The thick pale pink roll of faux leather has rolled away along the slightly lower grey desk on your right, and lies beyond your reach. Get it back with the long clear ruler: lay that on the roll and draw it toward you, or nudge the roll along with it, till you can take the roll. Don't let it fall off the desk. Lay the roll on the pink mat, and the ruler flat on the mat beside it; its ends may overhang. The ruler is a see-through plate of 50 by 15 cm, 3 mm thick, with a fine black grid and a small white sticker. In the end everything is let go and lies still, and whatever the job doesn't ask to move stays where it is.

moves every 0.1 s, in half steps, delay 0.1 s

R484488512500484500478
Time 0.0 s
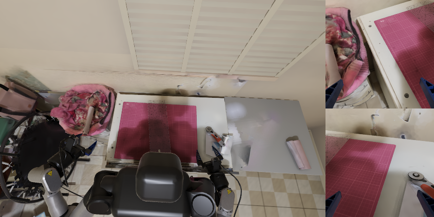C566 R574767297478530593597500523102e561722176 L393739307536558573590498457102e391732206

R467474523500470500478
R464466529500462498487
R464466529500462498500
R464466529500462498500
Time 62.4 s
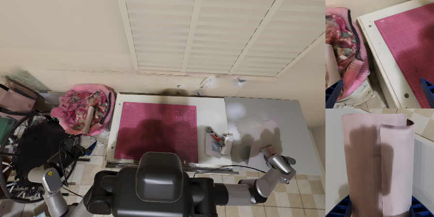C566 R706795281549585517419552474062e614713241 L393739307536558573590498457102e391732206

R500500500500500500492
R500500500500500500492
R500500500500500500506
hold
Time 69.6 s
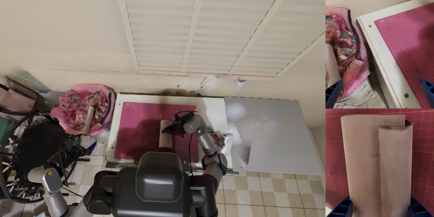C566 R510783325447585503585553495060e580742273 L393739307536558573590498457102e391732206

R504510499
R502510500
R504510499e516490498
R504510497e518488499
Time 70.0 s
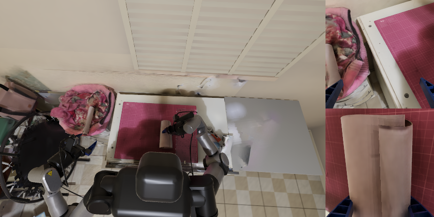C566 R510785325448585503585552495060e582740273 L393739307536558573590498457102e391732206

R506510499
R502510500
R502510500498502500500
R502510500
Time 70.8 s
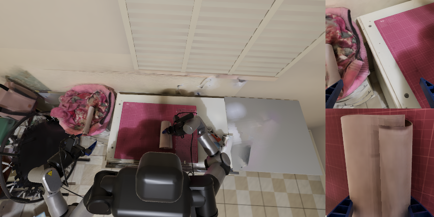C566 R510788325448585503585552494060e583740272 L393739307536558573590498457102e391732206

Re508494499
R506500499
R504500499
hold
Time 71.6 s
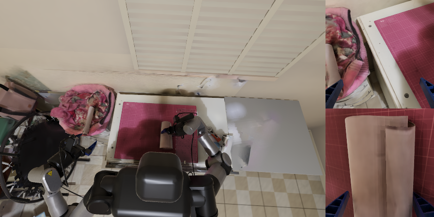C566 R511788325448585503585552494084e585739272 L393739307536558573590498457102e391732206

R531444502502500500516
R542414498500500500512
R541416504502500498507
R531434506e536452511
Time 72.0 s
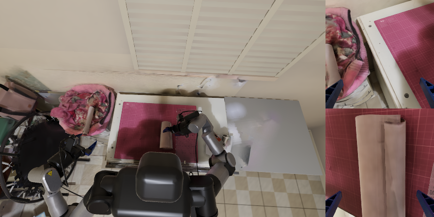C566 R517776324448585502585552493101e589734273 L393739307536558573590498457102e391732206

R523442503e536450509
R527444502
R514466500
R507488503
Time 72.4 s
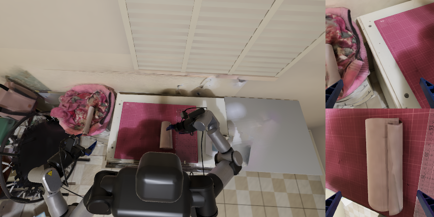C566 R522765324448585503585552494102e594726275 L393739307536558573590498457102e391732206

hold
hold
hold
hold
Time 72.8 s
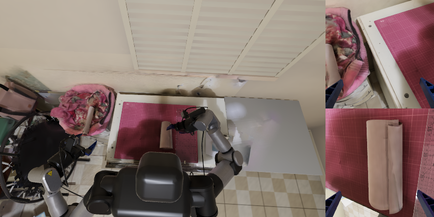C566 R522764324448585503585552494102e595725275 L393739307536558573590498457102e391732206

hold
hold
hold
hold
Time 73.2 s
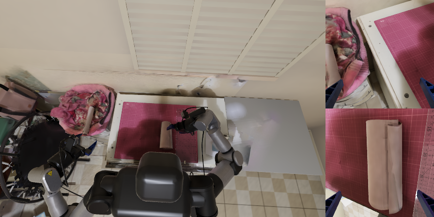C566 R522764324448586503585552494102e595725275 L393739307536558573590498457102e391732206

hold
hold
hold
hold
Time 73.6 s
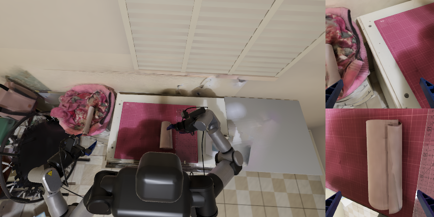C566 R522764324448586503585552494102e595725275 L393739307536558573590498457102e391732206

done
